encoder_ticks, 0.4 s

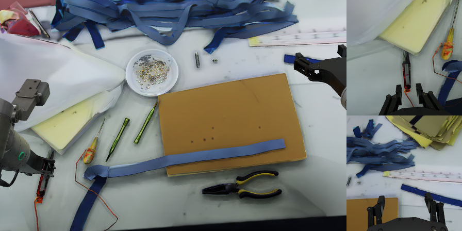R joints -9 20 -1 -124 28 61 -12, 466 -245 165, 80 7 -60, 10 -99 2, 72. L joints -80 67 109 -108 -135 49 50, 320 289 54, 0 0 -100, -21 -98 0, 27. Camera 120 49 856, 34 -3 -94, -8 -100 0
1951,2280,2040,637,2372,2737,1915,72,1135,2813,3283,814,511,2604,2620,27

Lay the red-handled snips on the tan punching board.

1951,2280,2040,637,2372,2737,1915,72,1181,2767,3290,876,591,2590,2546,28
